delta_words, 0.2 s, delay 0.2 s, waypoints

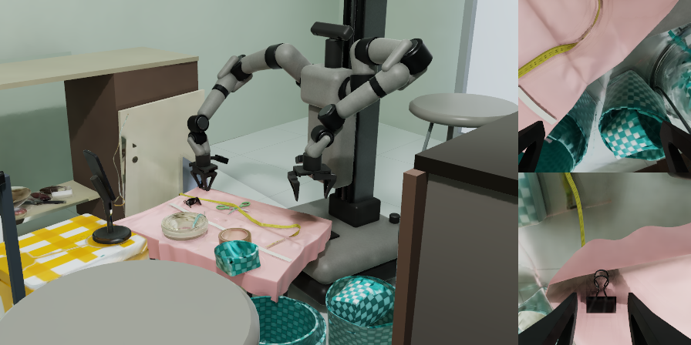R -209 820 2086, 1 100 1, 67 -1 -74, 40. L 159 680 1654, 0 100 0, 97 0 24, 89. Camera 832, 0 34 94, 100 0 0

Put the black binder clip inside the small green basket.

R left 1 near 1 tipaway 0 close 20 L right 0 tipaway 0 close 1
